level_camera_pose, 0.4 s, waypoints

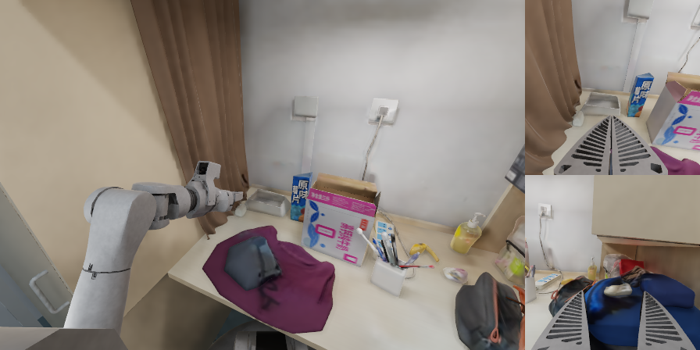R 615 458 32, 50 8 86, 87 -8 -49, 95. L -76 386 599, 41 45 79, 91 -12 -40, 0. Base. Camera 647, 0 46 89, 100 0 0
R654614258550508586587492451095 L481596400541545579591488460000 B500500500

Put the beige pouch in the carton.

R659615262552508585586492449097
